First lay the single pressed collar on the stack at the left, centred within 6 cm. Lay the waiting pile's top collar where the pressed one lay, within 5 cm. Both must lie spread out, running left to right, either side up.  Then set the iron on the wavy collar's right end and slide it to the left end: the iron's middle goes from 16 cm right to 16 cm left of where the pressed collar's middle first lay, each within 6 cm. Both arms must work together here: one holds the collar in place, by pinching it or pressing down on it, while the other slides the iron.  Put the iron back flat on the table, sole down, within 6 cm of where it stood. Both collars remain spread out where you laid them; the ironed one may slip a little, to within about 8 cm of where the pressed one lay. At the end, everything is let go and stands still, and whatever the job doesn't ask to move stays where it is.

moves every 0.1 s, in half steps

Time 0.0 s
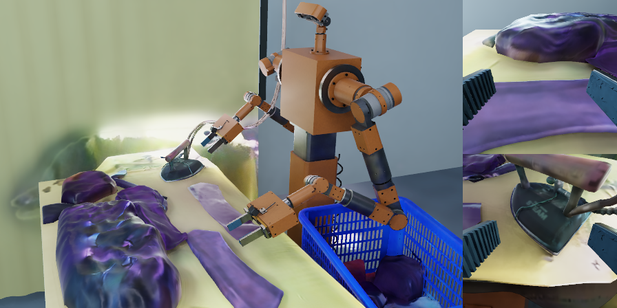C520 R475694783428563471465502593088e584690839 L503691587414538467465502594088e633700630

R498502487501498498500 L502504511504502489495
R493504478503494497500 L505502523505504479500
R487502466503490497490 L503496533507508473491
R487502459505490498490 L508502539510510465493
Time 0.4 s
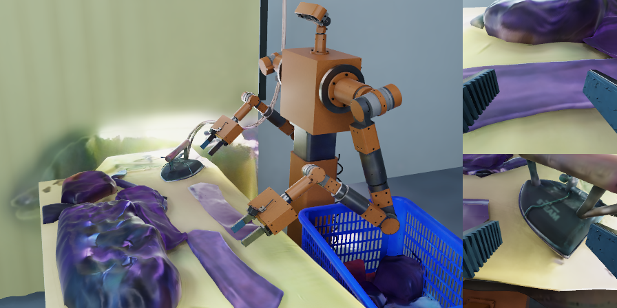C520 R475695777432566469460502591082e577693835 L506695592423557473469503595081e623701624

R484502454506490496487 L506498542511510463489
R484504450504488495490 L505498546511510462491
R482502449503488497488 L506500544511510462488
R486506450506488496491 L505498546511512462491
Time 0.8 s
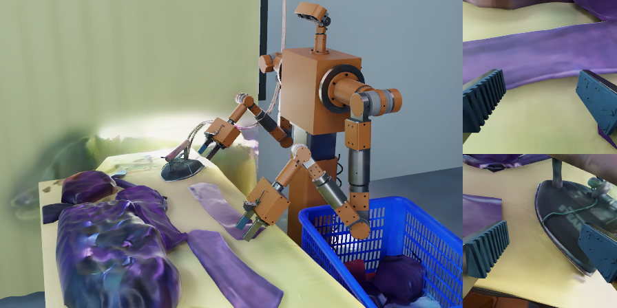C520 R473696766438570465452501587068e564699825 L509697602443581485477503597067e599700617

R484506443506488494488 L508502549511510463489
R482508436505486493491 L509504554509508469492
R478510424505484493491 L512510568508506477491
R478516418507484492494 L514510575505504487494
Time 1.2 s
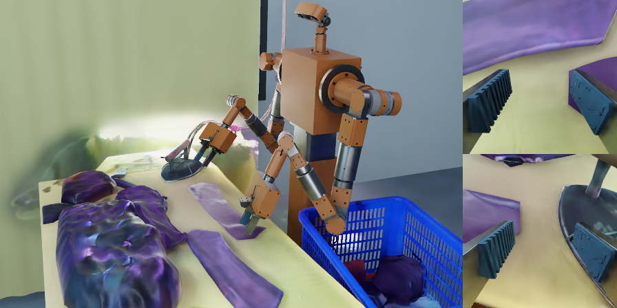C520 R470699751446575462442500582056e550702813 L512700615461592493483501598055e583698620

R478514418506484494494 L517514572503502492495
R480514429504486495500 L515514565
R486510450504490495500 L513510549
R490506469503494497500 L508506532
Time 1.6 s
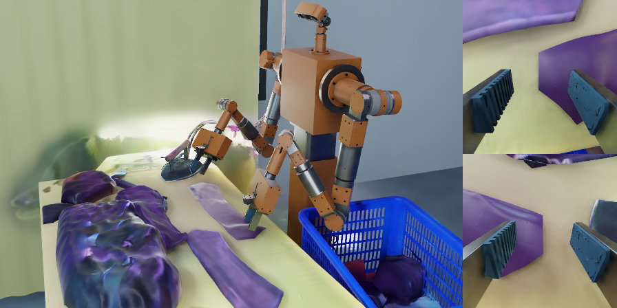C520 R467702737453578459435501576053e541702803 L515703627464593494483500599052e585699628

R491504488 L504500514
R496502501 L501496503
R496502505 L498496499
R496502505 L498496499
R496500505 L501496498
R496500505 L500496500
R497500503
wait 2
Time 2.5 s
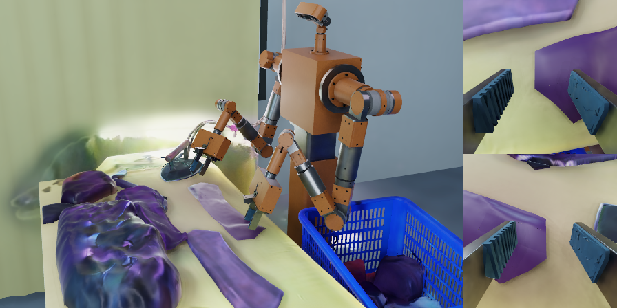C520 R467702736454579459434501575052e540702802 L515703628464593494483500599052e586700629

R498516499500500500489 L499510497500502500488
R496530499500500500489 L499522496500502500488
R496540499500498500483 L502532494500500500484
R496546499500498500487 L504538495498500499487
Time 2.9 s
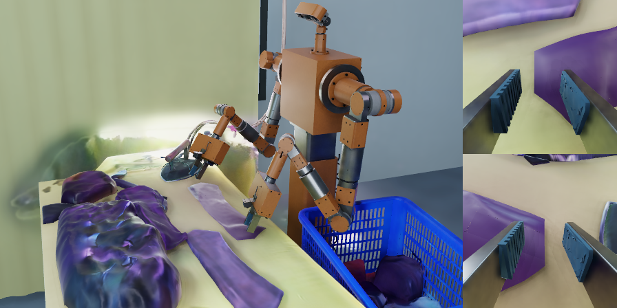C520 R465708735453578458434500575035e543702804 L515708628463593494484500599034e590701628

R499542502503500499490 L503534497499500497490
R501534503503500499494 L503530499501500498494
R502520501 L501520498
R502512501 L503512499
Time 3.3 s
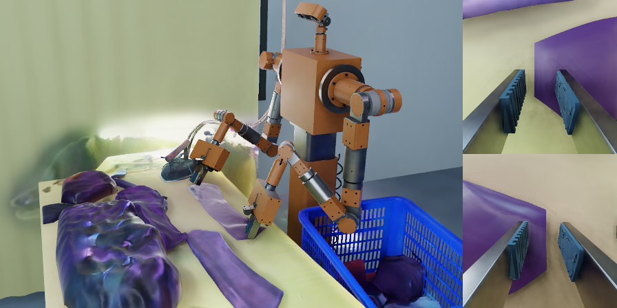C520 R465713735453578459434500575029e546702807 L515713627463593494484500599028e595702628

R500506500500500500472 L502506501500500500472
R500502500500500500472 L502502501500500500473e503502510
R500500500500500500482 L500500500500500500482
R500500500500500500493 L500500500500500500493
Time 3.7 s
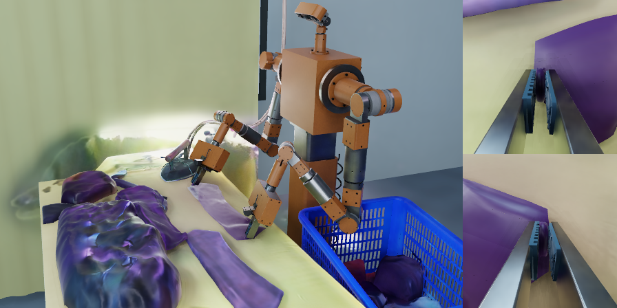C520 R465714735454578459434500575008e547702807 L515714627463593494484500599008e596702628

R500500500500500500493 L500500500500500500493
R500500500500500500493 L500500500500500500493
hold
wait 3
R503486497 L499484504
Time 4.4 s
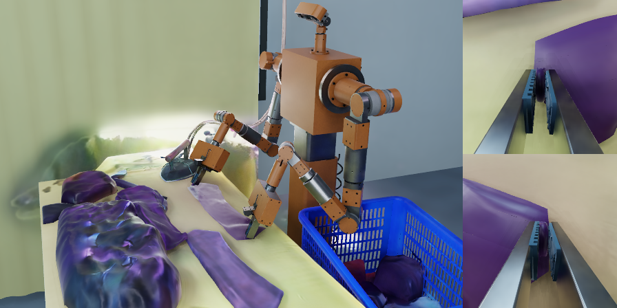C520 R466714735454579459434500575008e546702806 L515713627464593494484500599008e594702629

R505472493 L496470505
R503448484 L492446504
R505430474 L493430502
R503416455496500499493 L489416483
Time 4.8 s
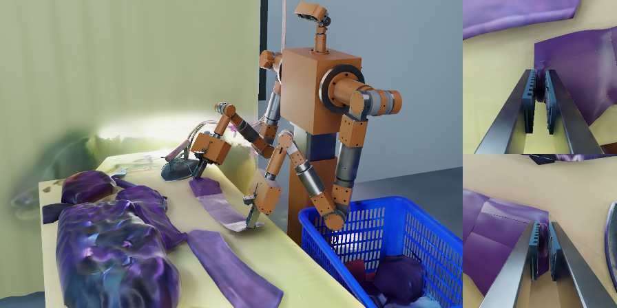C520 R467703732455580460434500575008e539701798 L515702627465593494484500599008e583699629

R505410438 L491410465
R502408422496498501493 L495412443
R503412412494498500493 L497416431e408452472
R506438398492500497493 L499440411e439460457
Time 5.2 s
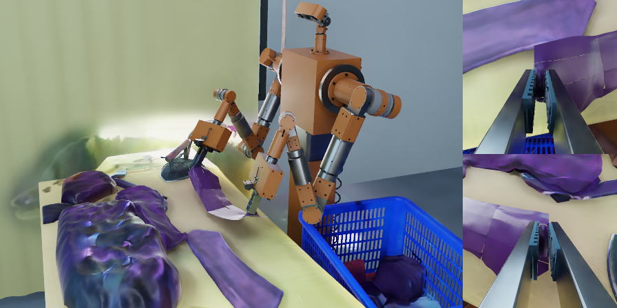C520 R468686716456579457434503575008e527695777 L515685614464593494484500599008e565691623

R507462388493498495493 L500462398
R508482380493498495493 L507482382
R508492374493500495493 L508492374
R512498375494498494493 L510498374
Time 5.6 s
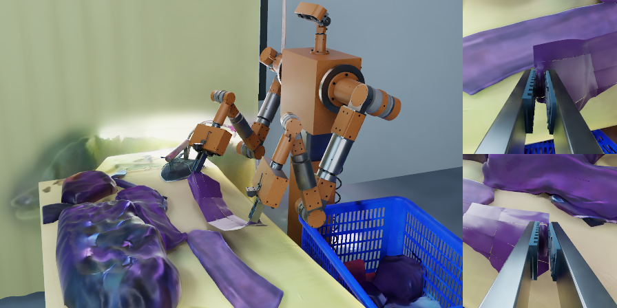C520 R469683690459578453434510575008e527689761 L516682590464593495484499599008e564686608

R511498372494498494493 L511498372
R510498374494498494493 L511498372498496499493
R512498375494498494493 L513498373
R511498377494498494493 L512500375
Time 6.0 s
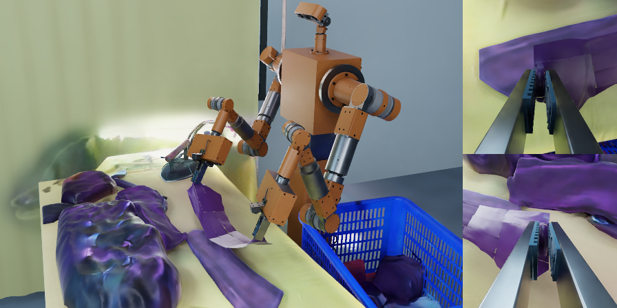C520 R471683664463578449434517573008e529681748 L518682564464593494483500599008e571683592

R511500377494498494493e478456454 L511502377
R509514389495500496493e471464469 L512514388
R504526404498500499493 L513528396
R505544425 L511546415
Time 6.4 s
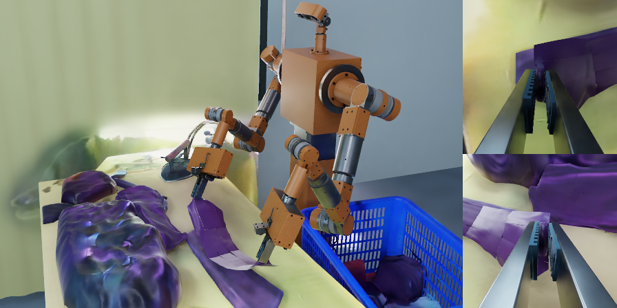C520 R472688641465577447435521573008e526674741 L519686540463593493483500599008e579679581

R503556442 L512558430
R500564468e483504511 L512564453
R500564487e479514522 L508564471
R490560503 L508562482
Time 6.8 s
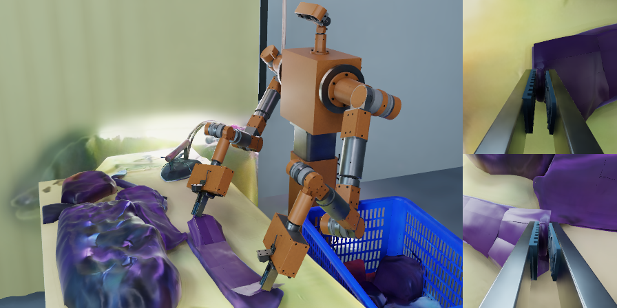C520 R472700634465577446434521572008e524674741 L521699531463593493483500598008e586682581

R495554509 L508558490
R499546510 L504548495
R499538508 L503540497
R499526504e486508516 L503526497
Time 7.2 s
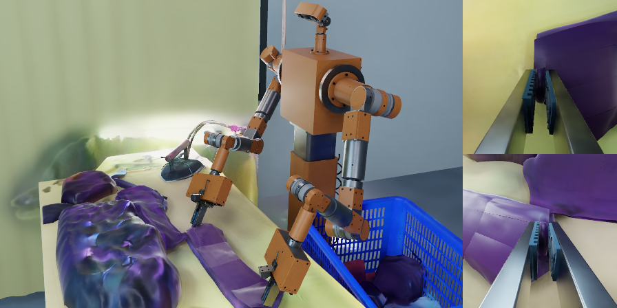C520 R472708636465577446434521573008e525677744 L522708529464593493482501598008e590684583

R499516504e480506514 L503518499
R494506504500500500523 L500508500500498500523
R497502501500500500523 L500502500500498500523
R500500500500500500516 L500500500500500500516
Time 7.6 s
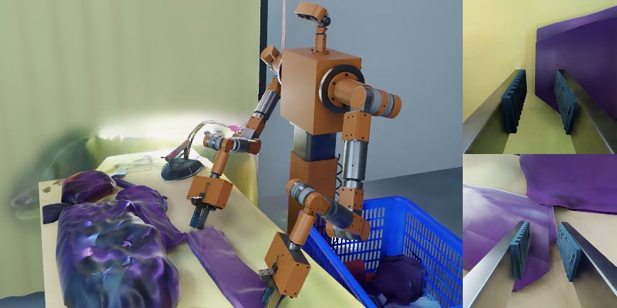C520 R472711636466577447434521573028e523678746 L522710529464593493482501598028e590685584

hold
hold
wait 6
R496474511 L495480513502496501500
R492448523502504501500 L490458524501494503500
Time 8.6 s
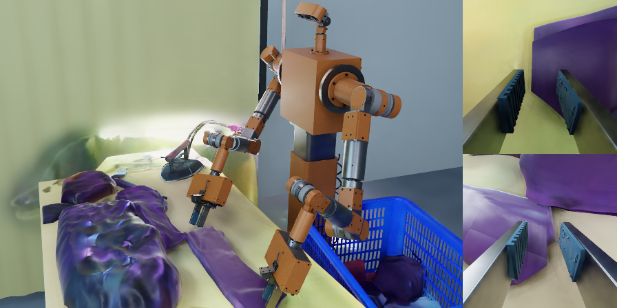C520 R472707638466578447435521573030e522678746 L522707531464593493480500598030e588685585

R480432544502510501500 L475448546499488504500
R472428562504512499500 L464448566499482502500
R455442580506516500500e462498518 L444460586501478504500
R446458589506518500500e459502526 L435472594500474506500
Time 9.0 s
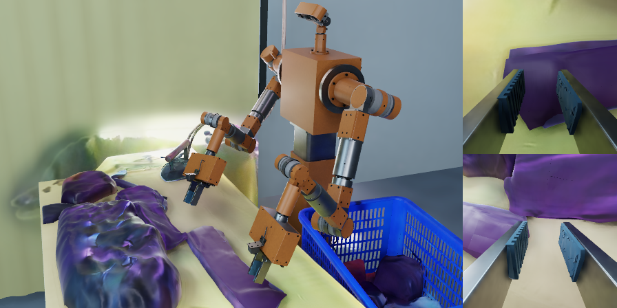C520 R465694653461580454443518580030e516677749 L513698545463592486465500594030e578686593

R436476598509520499506 L426484603502474507506
R432486597509520499506 L419490603502472507506
R430494596508520501505 L417494604502472505500
R429496594506520500500 L418498603502474505500
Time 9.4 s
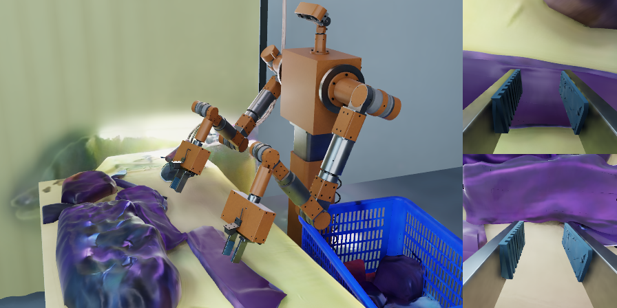C520 R451692673456583466455512588037e509678755 L497696566464591478445498583035e565688612

R428498598507522498500 L415498604500472506500
R428496598509522499500 L417498604500472506500
R428496596509520499500 L416498606502474505506
R426498595509520499500 L417498604502474505506
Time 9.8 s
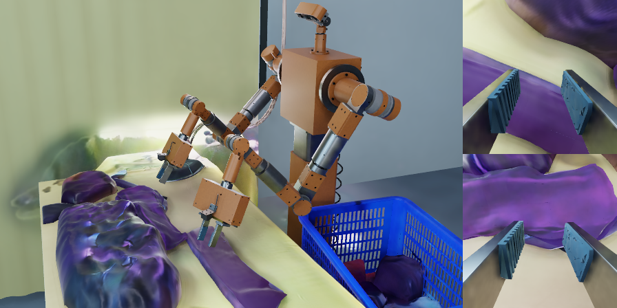C520 R435692694453585478470507595038e501677762 L480696587466589470428495569040e555685631

R421506591509520499506 L411502596501474504505
R418510584508518501506 L408506588501474504500
R423516568506516500500 L415508574501478504500
R432520555504514499500 L425512556501484503500
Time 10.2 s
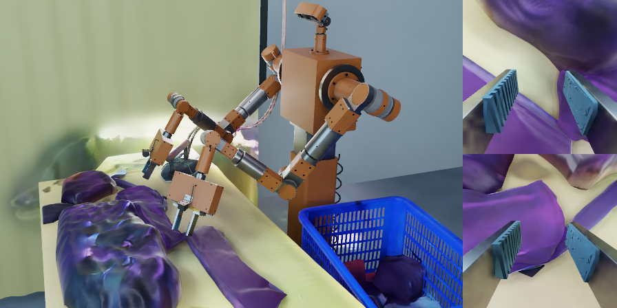C520 R419695710451586489482502598043e494676769 L461698604469588465417492555043e546678644

R451516538504510499500 L446508538500488500500
R469510523503506499500 L466504524500492500500
R486504510 L483502511e492496487
R497500503 L495500502e500502483
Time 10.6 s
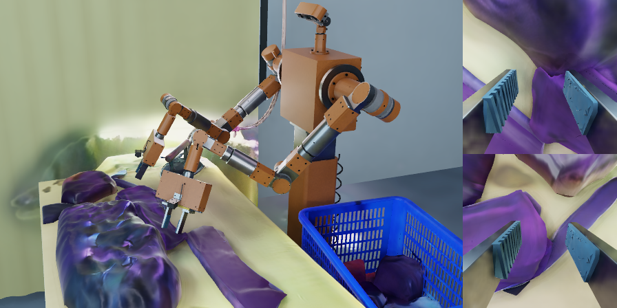C520 R413696714451587493486500599043e491674770 L455699609470588464414492551043e542674646

L499498496
L500500500
hold
hold
R497512501500498500494 L502512501499500502494
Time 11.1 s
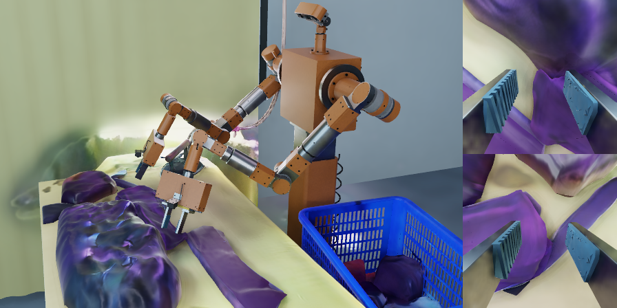C520 R413696714450586492485500599042e492675771 L454699609470588463414492551042e543675645

R497526501500498500494 L502526501499500502494
R499534504502500501488 L504536501500500500488
R501538503502500501490 L504538501501498498490
R502534501501498498492 L504534501501498498492e512514483
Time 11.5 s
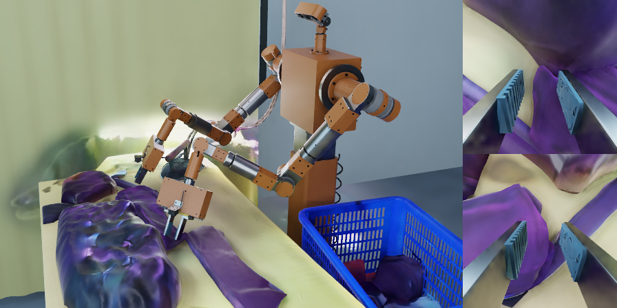C520 R412702714450586492485500599031e493677772 L455705609470588463414491550030e545677645

R501528503501498498495 L502528501e511514481
R499516502 L501518496
R500512500 L501512498
R500506500500500500472 L500504500500500500473
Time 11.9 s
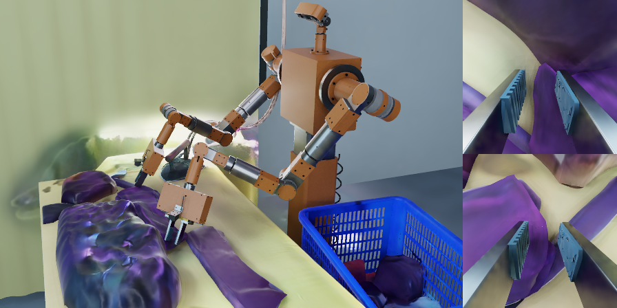C520 R412706714450586492484500599023e494678773 L455709609470588463414492550022e546679643

R502502501500500500473 L500500500500500500473
R500500500500500500482 L500500500500500500483
R500500500500500500493 L500500500500500500495
R500500500500500500493 L500500500500500500495
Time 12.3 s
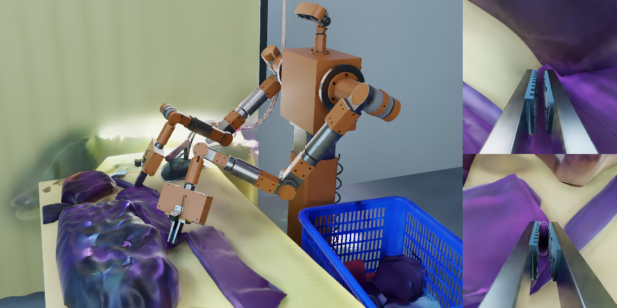C520 R412706714450586492484500599008e494678773 L455709609470588463414492550006e546679643

R500500500500500500493 L500500500500500500495
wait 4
R503488499 L501486503
R505476498 L502470505
R510458497 L506450508
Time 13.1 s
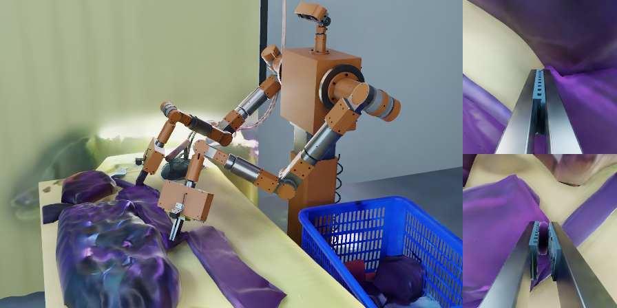C520 R413703715451587493485499599008e493677772 L456705609471588463413492549000e545678643

R514442496 L507434511
R521426495 L512418515501502503500
R529416495 L519406517e476478496
R539418499 L531412519502500505500e481484493
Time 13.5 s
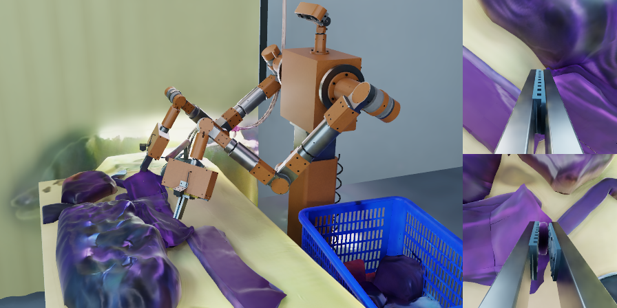C520 R419688715451587493485499599008e491674769 L460687613470588464414490550000e542674644

R548428502 L540420518
R571460510 L564454524502500505500
R591486519 L586486528504502506500
R607508527e554546502 L603510532506502506500
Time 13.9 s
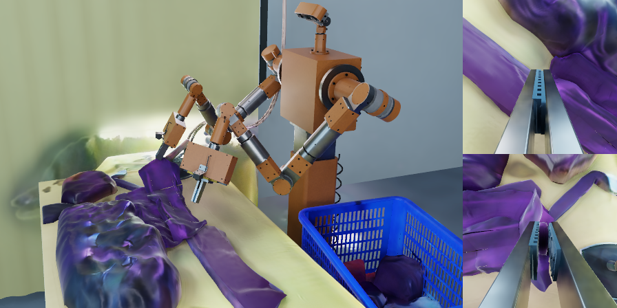C520 R436680718450586493485500599008e494676768 L476678618466588466414486549000e546677647

R613516529e562550505 L610518532506500508500e569558507
R613522527498502499493 L610524532504502506500e573556502
R608522529 L606524529504502506500
R598532528 L597536525506502506500
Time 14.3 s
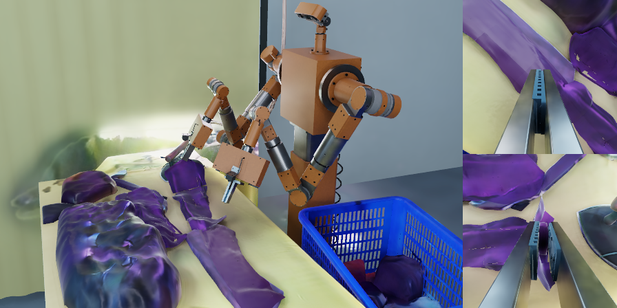C520 R459684724450586493486500599008e507685771 L499683624461587470416479549000e561689649

R592542528 L591546523506502506500
R574552524 L577556516
R562562522 L566564512503500503500
R542562519 L549562506
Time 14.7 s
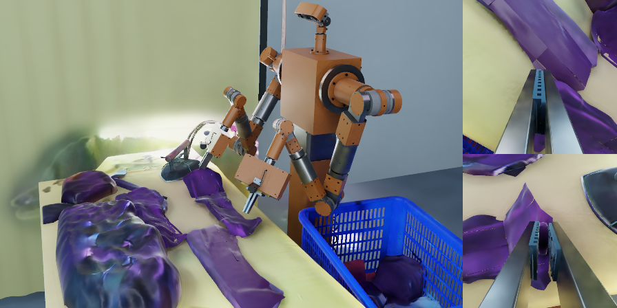C520 R474695729450586492486501599008e521694779 L514694627457586472417474549000e583698651

R528562518 L535564502
R514556515 L520556497
R506550513 L513548494
R501544509 L508542494
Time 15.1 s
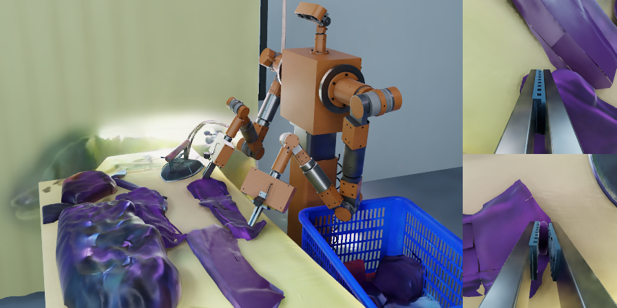C520 R476706731450586492486501599008e529699788 L517705627457586472417474549000e598701649

R501538509 L508536494e544504503
R501524504 L506524496e530502506
R501516504 L504516499
R499508502502500501523 L500506500500500500530
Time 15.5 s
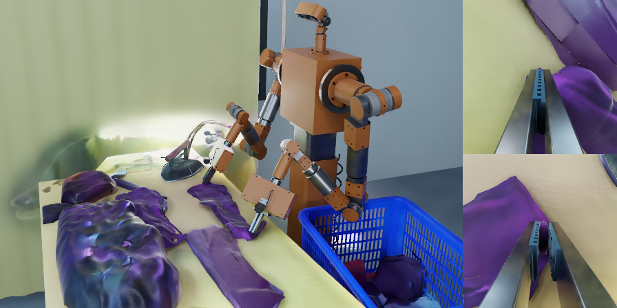C520 R476711732450586492486501599011e532700791 L518709626457586472417474549004e603702649

R502502501502500501523 L501502498500500500530
R501500498500500500516 L500500500500500500523
L500500500500500500510
hold
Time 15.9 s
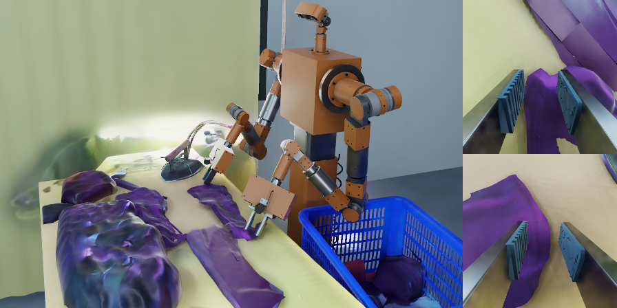C520 R477711732450586493486500599030e532700792 L518709626457586472417475549030e602702649

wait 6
L495486502
L490472503500504500500
L471462511497510497500
L455458518493514495500
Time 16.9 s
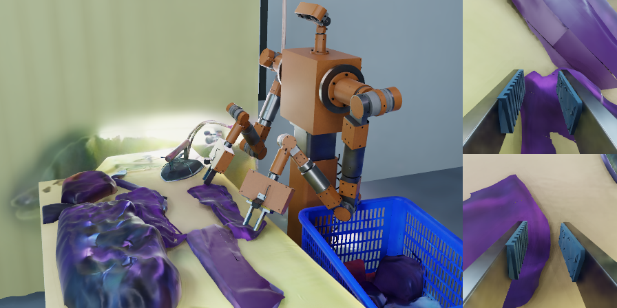C520 R477711732450586493486500599030e532700792 L514704627458587472418478553030e594701649

L429462528491520495507
L412474533489526490507
L405484537487530489507
L398492536485532488505
